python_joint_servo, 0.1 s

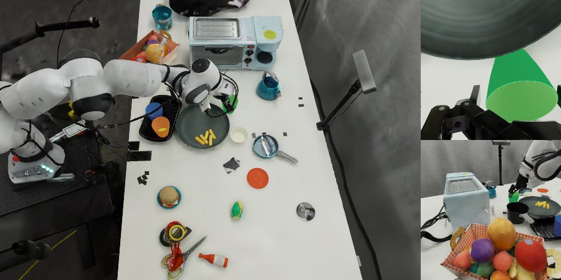R joints -15 58 17 -78 -27 157 16, 821 -13 67, 40 1 -92, 2 100 2, 88. Camera 447 -711 1207, 17 42 -89, 93 -36 1
arm.servo_j([-0.260, 1.013, 0.293, -1.357, -0.478, 2.738, 0.286])
arm.gripper.move(0.088)

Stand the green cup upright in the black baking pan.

arm.servo_j([-0.235, 1.047, 0.275, -1.302, -0.487, 2.726, 0.294])
